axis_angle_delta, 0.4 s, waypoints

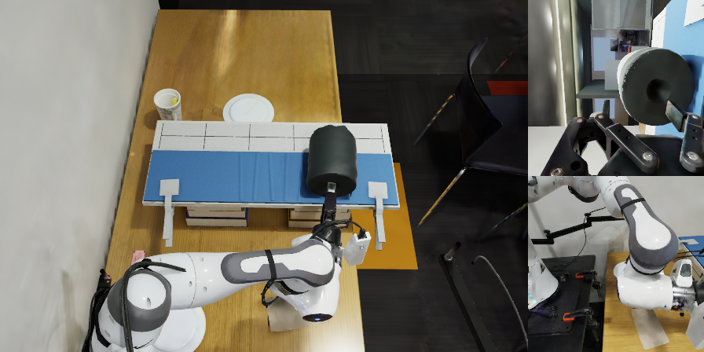R 660 -199 271, 98 -18 -1, -1 -1 -100, 78. Camera -24 -15 1369, 56 -1 -83, -1 -100 0

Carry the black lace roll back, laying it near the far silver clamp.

position: 7.0 -1.9 -0.3; rotation: 0.39 -0.64 -0.66 0.2; gripper: 7.8
